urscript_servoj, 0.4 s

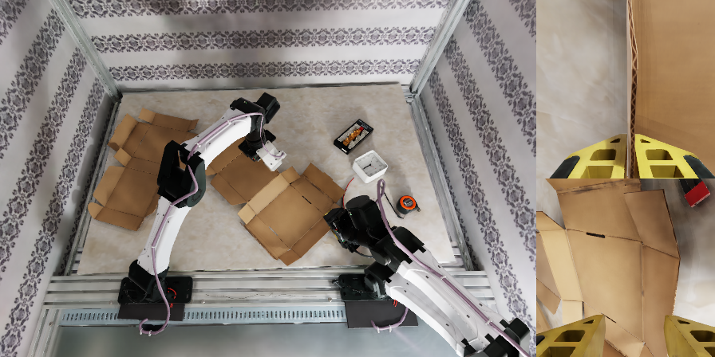R joints 33 30 20 -41 -3 83, 156 -187 86, 50 40 -77, -57 -51 -64, 35. L joints -32 138 124 -68 1 102, 410 12 64, 12 -9 -99, -67 73 -15, 1. Camera -169 -28 936, 49 2 -87, -1 -100 -2
servoj([0.5760, 0.5208, 0.3495, -0.7120, -0.0592, 1.4548]) # right
rq_move(158) # right
servoj([-0.5638, 2.4018, 2.1671, -1.1817, 0.0206, 1.7806]) # left
rq_move(252) # left

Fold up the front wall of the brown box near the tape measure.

servoj([0.5346, 0.3815, 0.2998, -0.8060, -0.1244, 1.4073]) # right
rq_move(157) # right
servoj([-0.5636, 2.4035, 2.1619, -1.1729, 0.0194, 1.7830]) # left
rq_move(255) # left
